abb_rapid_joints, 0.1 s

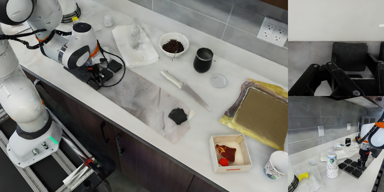R joints -6 1 16 -168 -3 169 3, 325 65 17, 0 0 -100, -16 99 0, 54. Camera -50 -661 1043, 39 41 -82, 72 -69 0
MoveAbsJ [-6.3,0.9,16.4,-168.1,-2.7,169.3,3.4], vmax, fine, tool0;
g_MoveTo 53.9;

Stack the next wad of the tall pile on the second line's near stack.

MoveAbsJ [-6.8,0.8,16.6,-168.2,-2.7,169.2,3.2], vmax, fine, tool0;
g_MoveTo 13.1;
